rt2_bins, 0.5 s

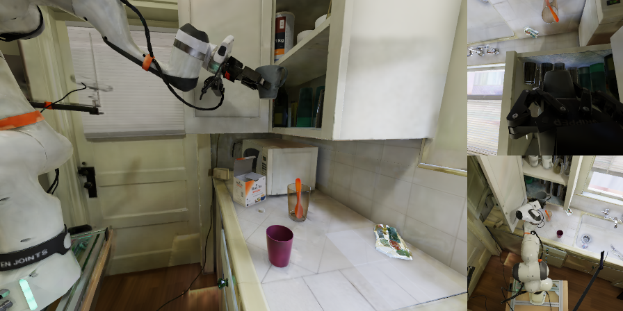R 657 -9 509, 79 -41 -46, 47 88 1, 75. Camera 260 -535 384, 44 88 -18, 90 -44 -1

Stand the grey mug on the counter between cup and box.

0 122 117 81 128 127 112 154
